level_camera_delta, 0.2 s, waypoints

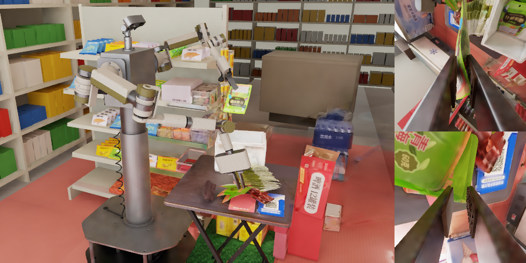R 201 807 1487, 33 94 -12, 88 -35 -32, 15. L 201 445 1899, 43 69 -58, 8 61 79, 10. Camera 909, 0 34 94, 100 0 0

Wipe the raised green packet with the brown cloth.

R499502501500500500499 L501500501499499501495
